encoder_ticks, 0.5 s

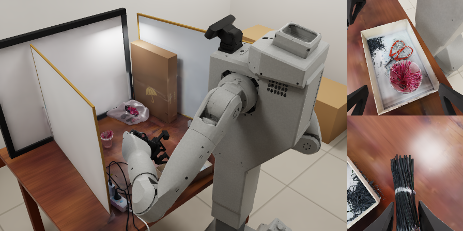R joints 37 -7 12 130 39 -46 32, 322 -118 94, 59 20 -78, 56 -80 22, 30. L joints 8 57 -35 -116 7 -2 82, 306 146 174, -43 -60 -67, -81 59 -1, 89. Camera -518 1233 1337, 48 -67 -56, -81 -58 0
2472,1967,2181,3525,2489,1524,2410,30,2135,2692,1646,731,2126,2030,2985,89

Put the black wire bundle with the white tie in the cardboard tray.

2414,1922,2246,3504,2495,1607,2657,25,2135,2692,1646,731,2126,2030,2985,90
